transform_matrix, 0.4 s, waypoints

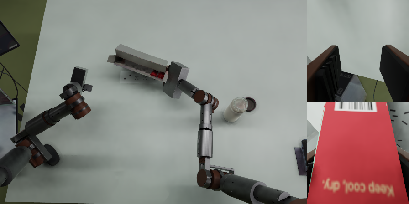R 664 -78 76, 67 50 -55, -72 26 -64, 42. L 550 278 181, 51 14 -85, -84 28 -46, 37. Camera 79 -39 1191, 36 1 -93, 1 -100 0
right matrix: 0.175 -0.718 0.673 0.664 -0.827 0.264 0.497 -0.078 -0.534 -0.644 -0.548 0.076; gripper: 0.042
left matrix: -0.177 -0.841 0.511 0.550 -0.948 0.284 0.140 0.278 -0.263 -0.459 -0.848 0.181; gripper: 0.037

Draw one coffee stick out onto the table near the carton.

right matrix: 0.192 -0.532 0.825 0.658 -0.911 0.216 0.351 -0.078 -0.365 -0.819 -0.443 0.076; gripper: 0.040
left matrix: -0.335 -0.741 0.582 0.554 -0.871 0.479 0.109 0.254 -0.360 -0.470 -0.806 0.181; gripper: 0.036
